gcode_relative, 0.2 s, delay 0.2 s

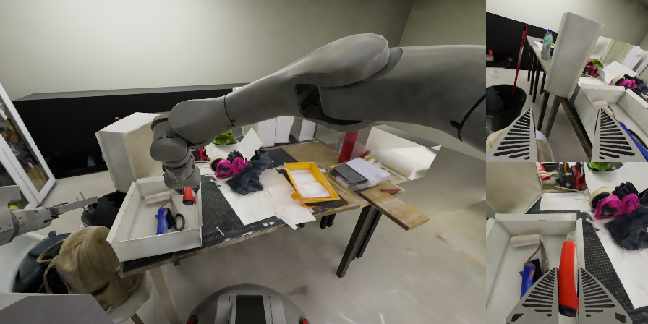R 324 221 148, 53 12 -84, 22 -98 0, 36. L 262 574 142, 90 -18 -40, -7 -96 28, 113. Base. Camera -235 22 590, 87 1 -50, 1 -100 0

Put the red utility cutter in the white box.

T1 G91 G1 X-7.1 Y23.6 Z-12.1 A0.5 B-0.3 C1.5 S0.0
T2 G91 G1 X0.0 Y0.0 Z0.0 A0.0 B0.0 C0.0 S114.0
